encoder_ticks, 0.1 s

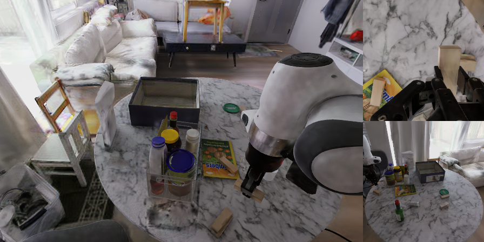R joints 10 0 4 -140 0 140 0, 464 116 148, -2 -1 -100, -23 97 -1, 25. Camera 364 449 595, 59 -51 -63, -63 -78 5
2159,2046,2098,457,2046,3645,2048,25

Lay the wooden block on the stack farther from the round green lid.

2178,2110,2116,474,2040,3709,2086,0
